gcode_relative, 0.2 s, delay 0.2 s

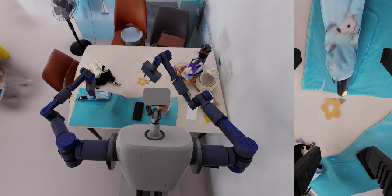R 594 51 261, 21 22 -95, -63 -71 -30, 46. L 540 497 105, 0 0 -100, -99 -17 0, 81. Camera -138 28 1286, 48 2 -88, 4 -100 0

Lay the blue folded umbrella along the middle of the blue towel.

T1 G91 G1 X0.0 Y0.0 Z0.0 A0.0 B0.0 C0.0 S46.8
T2 G91 G1 X-0.1 Y-0.9 Z-11.4 A-0.1 B-0.1 C0.1 S81.7
